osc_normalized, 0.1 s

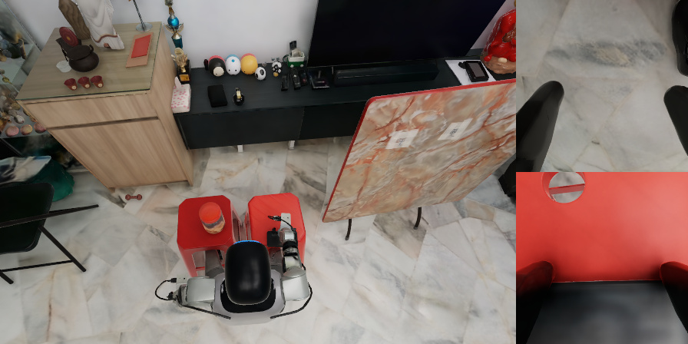R 329 -169 17, 47 -2 -88, -6 -100 0, 73. L 73 329 -66, 21 21 -95, 3 -98 -21, 73. Camera -129 -22 1289, 54 -3 -84, -5 -100 0

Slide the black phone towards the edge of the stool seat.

[0.005, -0.003, 0.032, -0.030, -0.022, 0.037, -1.00, 0.000, 0.000, 0.000, 0.000, 0.000, 0.000, -1.00]
